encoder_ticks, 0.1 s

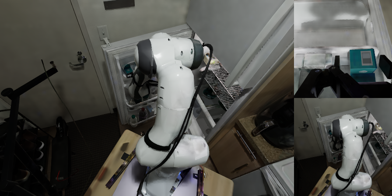R joints 27 29 9 -134 -22 206 7, 481 442 167, 40 53 -74, -78 62 2, 68. Camera -197 1 950, 54 26 -80, 44 -90 0
2350,2377,2154,522,1800,4388,2131,68

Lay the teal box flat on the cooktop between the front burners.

2340,2378,2169,516,1788,4392,2099,68
